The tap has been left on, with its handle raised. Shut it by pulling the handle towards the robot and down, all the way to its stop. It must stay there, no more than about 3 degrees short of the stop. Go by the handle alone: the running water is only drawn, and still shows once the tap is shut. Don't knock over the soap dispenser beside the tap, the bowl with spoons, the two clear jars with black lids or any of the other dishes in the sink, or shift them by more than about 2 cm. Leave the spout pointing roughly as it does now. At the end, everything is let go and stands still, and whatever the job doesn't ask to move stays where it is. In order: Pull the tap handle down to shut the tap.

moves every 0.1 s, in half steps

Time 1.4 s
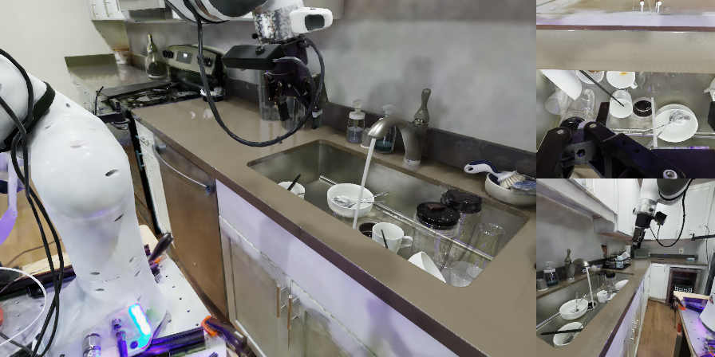C527 R519551403521597509438506578088e407467331

R519498517502500496460
R538494533506500494460
R561492552508500490460
R577488566510500489460
R584486575510502489460
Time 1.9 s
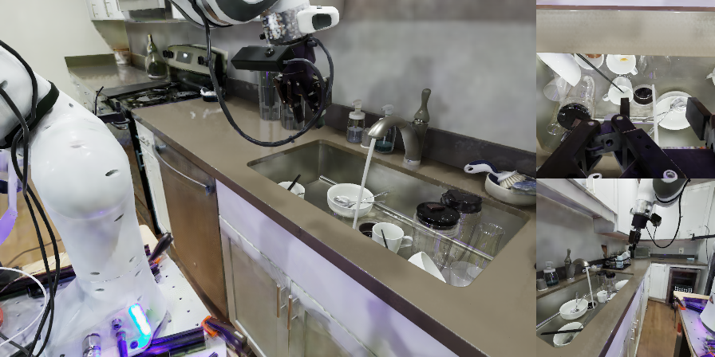C527 R526550408526596512438507578050e411466334

R566490561508502493460
R568490564508502493465
R571488569509502492474
R580484576511502491484
R563486563509502492494
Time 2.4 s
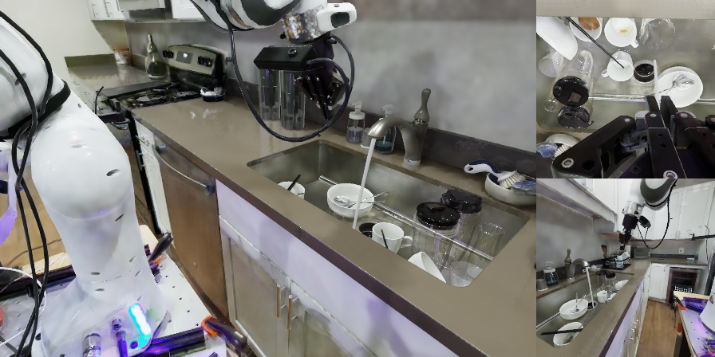C527 R537549418531594516438507578009e421462341

R567488565510504494500
R571486569511504491500
R578484577513504490500
R561486564510502494500
R565488566510502494500
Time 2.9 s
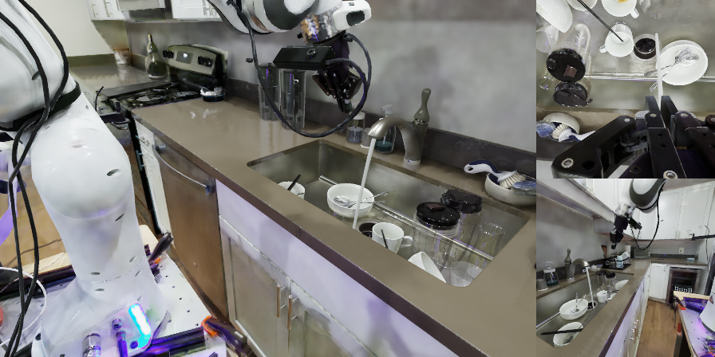C527 R548548427536591520439506579009e431460348

R571486569512502493500
R581484578514502489500
R564488564512502493500
R567488565512502493500
R570486570511502491500
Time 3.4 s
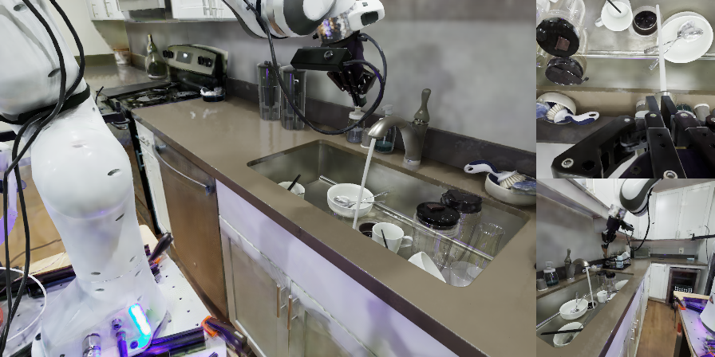C527 R559546436541588525439506579009e439460354

R581482578513502490500
R564486564512502493500
R568488567512502493500
R571486569513504490500
R581482578514504489500
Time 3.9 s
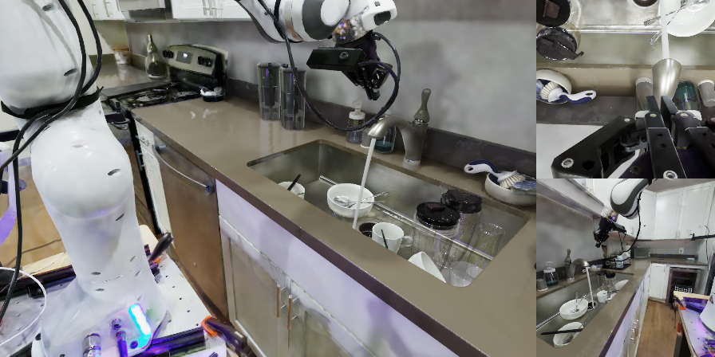C527 R570545446546584529440505580009e448462361

R566486563511502491500
R569486566511502491500
R575484567511502491500
R583480577512502488500
R567484562511502491500
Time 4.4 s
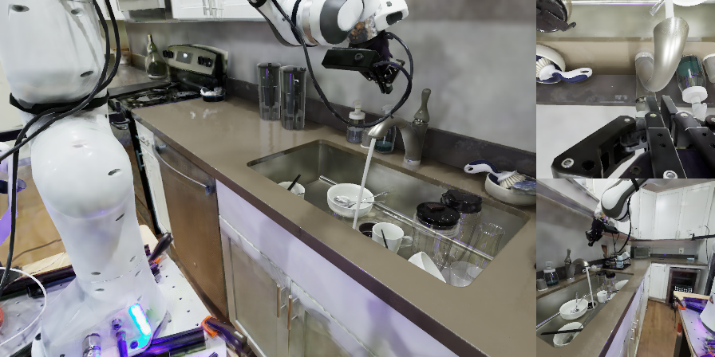C527 R581543455550580533441504580009e457465367

R569486566511502491500
R575486567513502490500
R583480577513502487500
R567484562511502491500
R572486567511502491500
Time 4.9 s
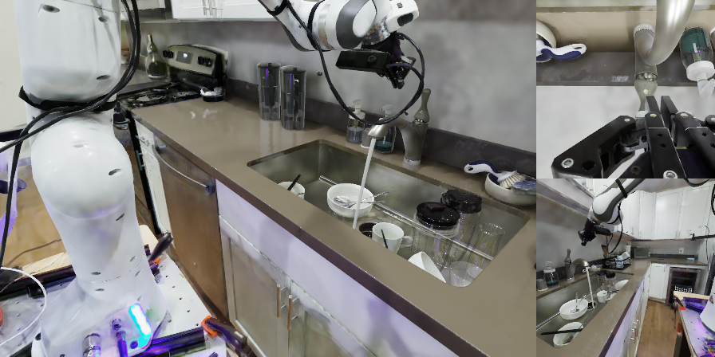C527 R591542464554576537441503581009e465470374

R576484569512502488500
R585480577513502487500
R570482563512502488500
R574484565512502488500
R573482564512502488500
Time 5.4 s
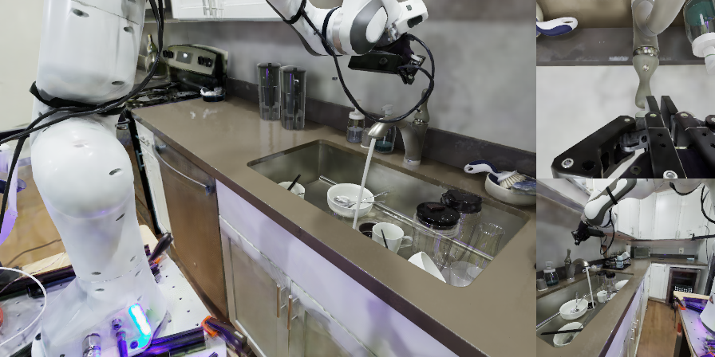C527 R602541474558571540441502581009e473476380

R576480564512502488500
R571480560512502488500
R554484547508502490500
R548484541509500492500
R541484538508500493500
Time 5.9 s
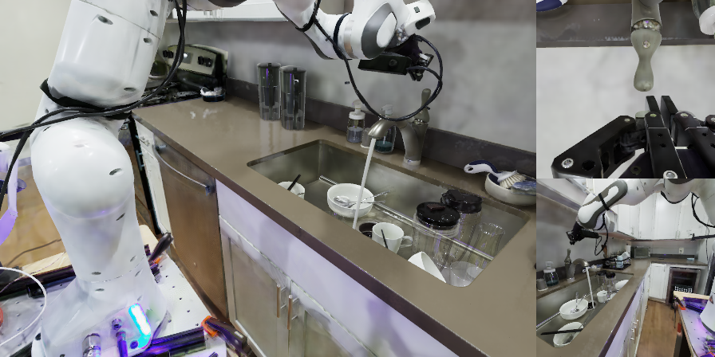C527 R610540481561567543442501581009e480483385

R539482535508500493500
R536484532508502493500
R532486530508502493500
R531486528506502494500
R530486527506500494500
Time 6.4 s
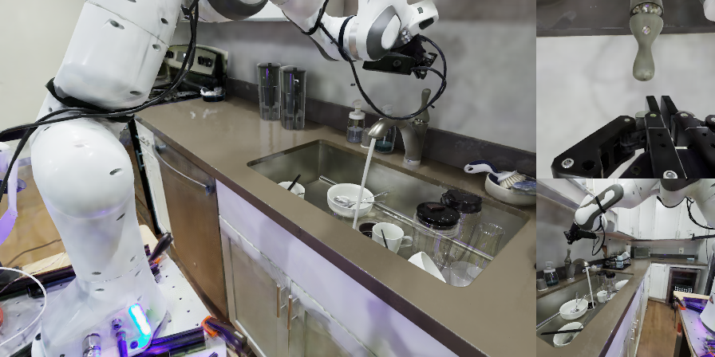C527 R614539484562565544442501581009e483487387

R530486527506500494500
R525486522506502494500
R520488518505502497500
R515488514
R512488512
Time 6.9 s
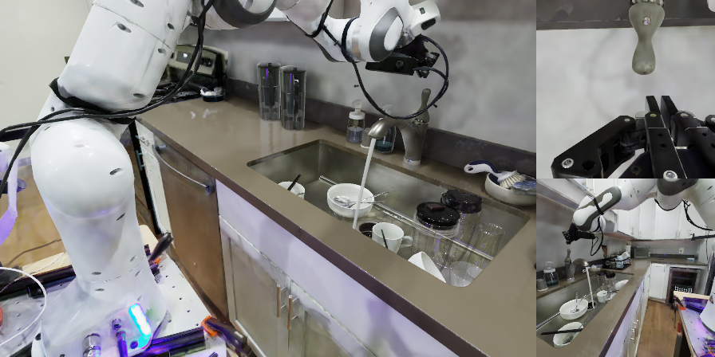C527 R616539486563563545442501581009e484489389

R511488510
R510488508
R509492507
R505496504
R504498502
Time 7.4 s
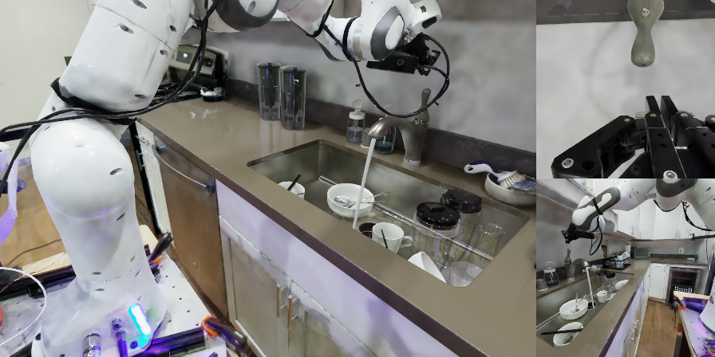C527 R617538487564562545442500582009e485490389

hold
hold
hold
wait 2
R512524497
R529546494
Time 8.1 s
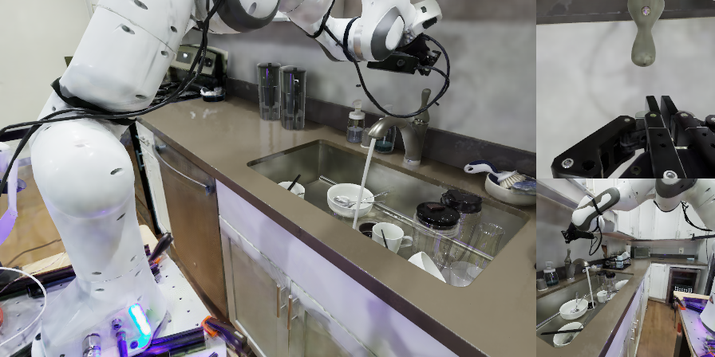C527 R618538487564562545443500582009e485491390

R546558507
R560560523
R558552531
R552546532
R536534521
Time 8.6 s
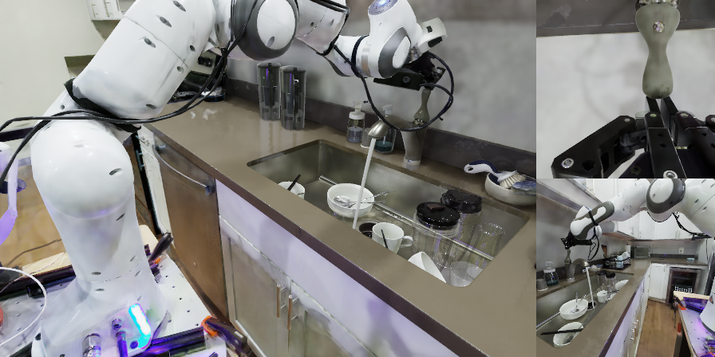C527 R625549490564563544444499583009e491502394

R518522508
R496516493
R478512483
R464518475
R450522467
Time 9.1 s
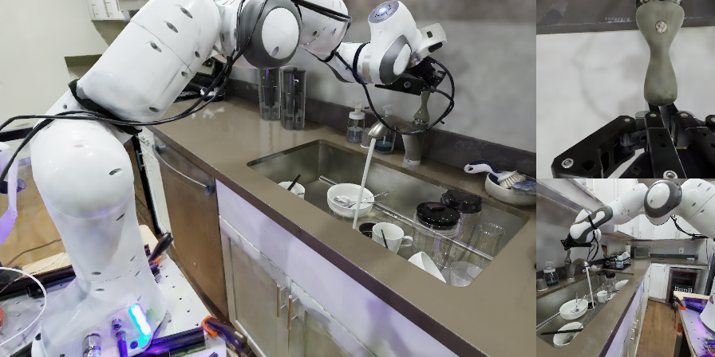C527 R627551491566560546443499582009e493504394

R449524465
R445530463495496503500
R443534462493496504500
R444538464493496504500
R449538465491498505500
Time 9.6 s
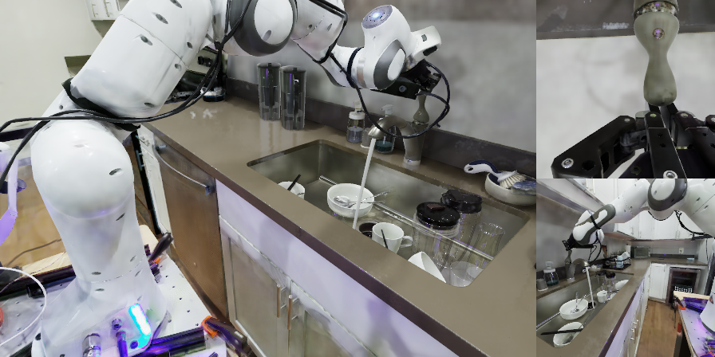C527 R623552489566559547443499582009e490499393

R453540468491498505500
R455542471492498507500
R458542472494498506500
R460540475494498506500
R461540477496498505500
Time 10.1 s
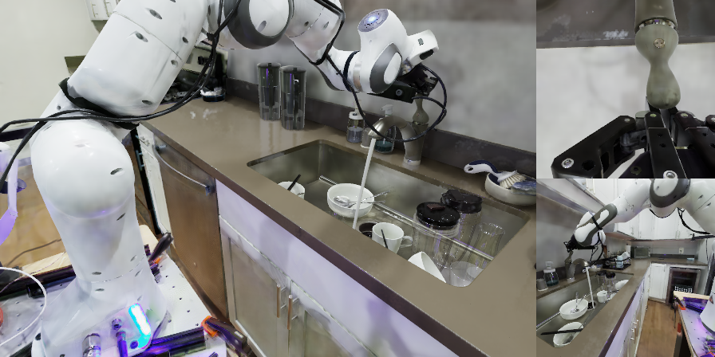C527 R620554487566559546443500582009e489497392

R462540476494498506500
R463538478494498506500
R467534480494498506500
R470530481494498506500
R470528481496498505500
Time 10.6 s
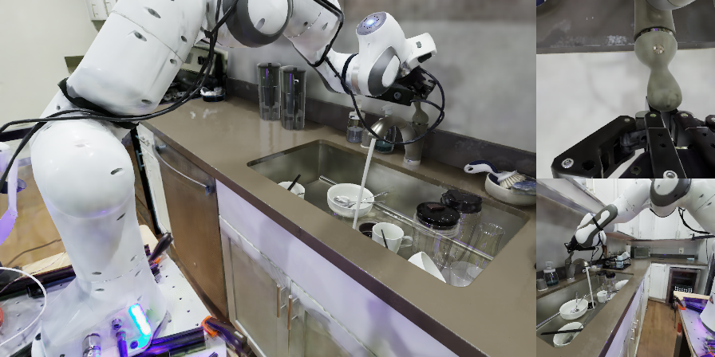C527 R619556486566560546443500582009e488496392

R471526482496498505500
R473524481496498505500
R474524483496498505500
R477520485495498503500
R483518487
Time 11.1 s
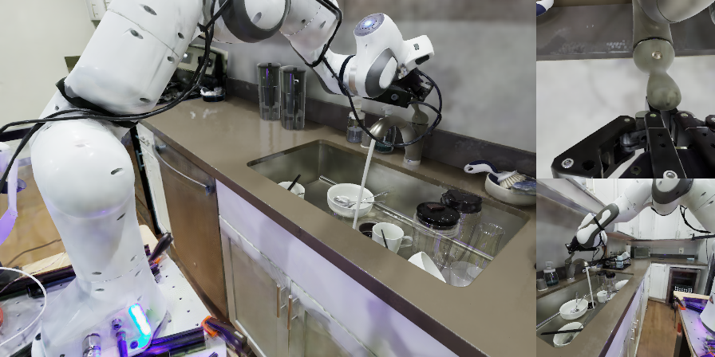C527 R617557485565561546443499582009e487494391

R488514491
R491516493
R492518495
R495518496
R495520496
R495520496
R495520496
R495520496
R495520496
R495520496
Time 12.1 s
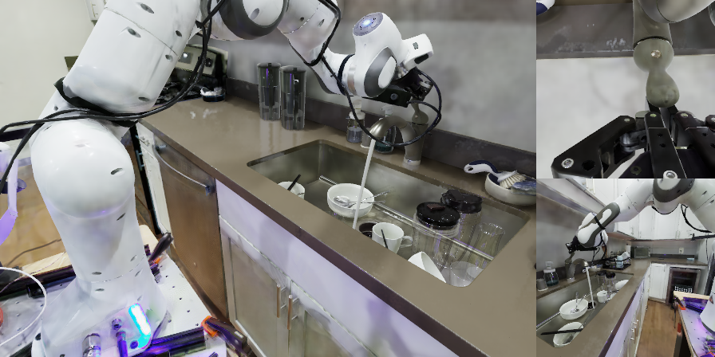C527 R616556485565560546442500582009e487493391

R495500496498500504540
R495480496498500504540
R475454482497500502540
R459424471497500502540
R440408459498500501540
